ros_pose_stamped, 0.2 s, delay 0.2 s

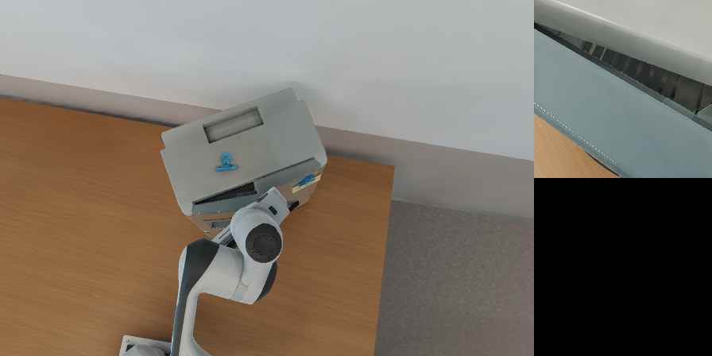R 477 -241 569, 27 23 -93, 79 -61 8, 0. Camera 317 -326 1740, 22 4 -97, 20 -98 0
pose: {position: {x: 0.4771, y: -0.2407, z: 0.5691}, orientation: {x: -0.880, y: -0.439, z: -0.177, w: 0.045}}
gripper: {position: 0.0000}

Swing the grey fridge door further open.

pose: {position: {x: 0.5019, y: -0.2434, z: 0.5689}, orientation: {x: -0.888, y: -0.418, z: -0.190, w: 0.038}}
